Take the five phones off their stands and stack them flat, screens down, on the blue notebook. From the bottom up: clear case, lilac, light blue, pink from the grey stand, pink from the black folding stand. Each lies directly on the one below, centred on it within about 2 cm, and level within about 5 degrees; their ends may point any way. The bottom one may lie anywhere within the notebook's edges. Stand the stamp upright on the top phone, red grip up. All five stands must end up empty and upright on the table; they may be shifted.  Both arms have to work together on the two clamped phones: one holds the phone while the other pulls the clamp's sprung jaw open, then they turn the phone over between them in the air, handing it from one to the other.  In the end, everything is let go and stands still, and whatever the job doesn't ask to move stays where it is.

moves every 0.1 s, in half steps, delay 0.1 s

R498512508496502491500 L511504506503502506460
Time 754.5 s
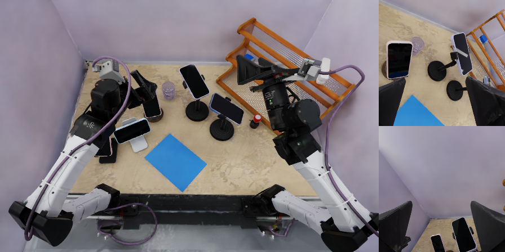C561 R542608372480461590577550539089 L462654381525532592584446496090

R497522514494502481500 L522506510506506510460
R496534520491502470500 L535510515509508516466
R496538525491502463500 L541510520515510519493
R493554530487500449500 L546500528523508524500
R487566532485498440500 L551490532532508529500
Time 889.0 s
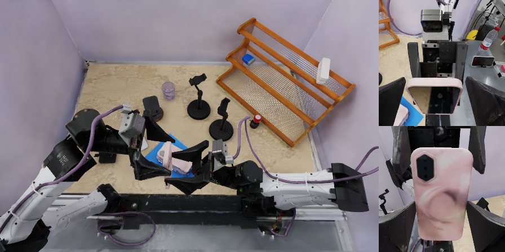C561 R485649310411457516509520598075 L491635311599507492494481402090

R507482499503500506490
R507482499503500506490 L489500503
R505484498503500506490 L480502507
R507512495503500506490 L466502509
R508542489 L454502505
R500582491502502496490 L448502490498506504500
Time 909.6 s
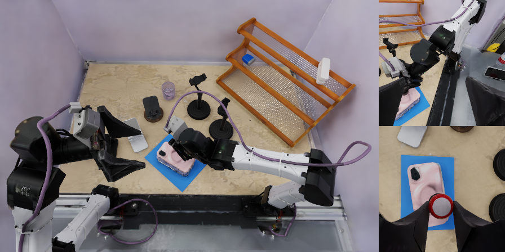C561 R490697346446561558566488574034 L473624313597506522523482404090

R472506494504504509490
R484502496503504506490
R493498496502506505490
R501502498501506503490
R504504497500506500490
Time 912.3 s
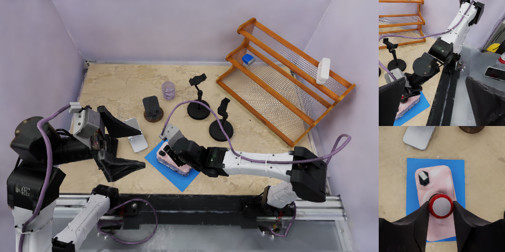C561 R485704345444558560567489573034 L473624313597506522523482404090

R500504500
hold
hold
R500504500
R500504500
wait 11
R501502498500500500540
R501502498500500500540
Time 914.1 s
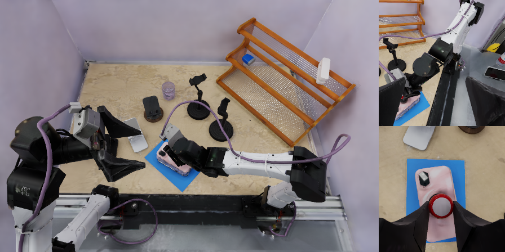C561 R485704345444557560567489573037 L473624313597506522523482404090

R503502499500500500536
R500490500
R497484501
R497484501
R497484501
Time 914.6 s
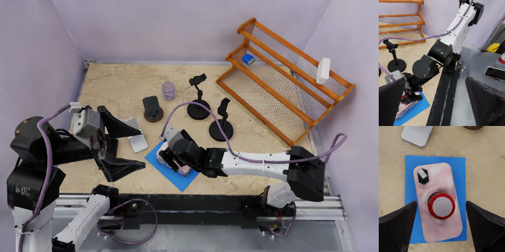C561 R486707345445559560567488573075 L473624313597506522523482404090

R497484501
R506478494
R512472486
R522454476509500509500
R533446465515498515500
R542446461521498516500
R543442467525498521500
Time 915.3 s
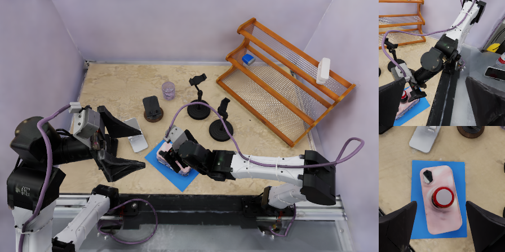C561 R488698341440552561567491574075 L473624313597506522523482404090

R526458485521502516500
R513478498514502508500
R502496508510504499500
R501512507507502492500
R502514505505500491500
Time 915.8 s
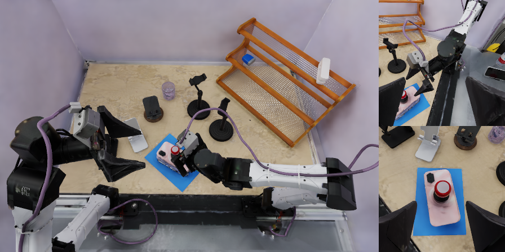C561 R492690337434539565568493573075 L473624313597506522523482404090

R501516503505500491500
R501514503504498493500
R502510501
R502506501
hold
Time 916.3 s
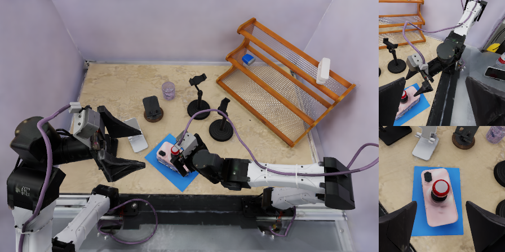C561 R492692337436540565567489573075 L473624313597506522523482404090

hold
hold
hold
hold
hold
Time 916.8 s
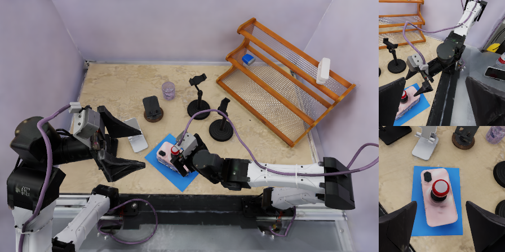C561 R492692337436540565567489573075 L473624313597506522523482404090

hold
hold
hold
hold
hold
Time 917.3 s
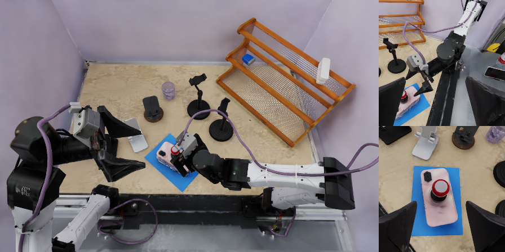C561 R492692337436540565567489573075 L473624313597506522523482404090

hold
hold
hold
hold
hold
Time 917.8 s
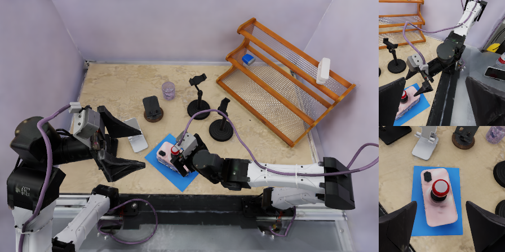C561 R492692337436540565567489573075 L473624313597506522523482404090

done
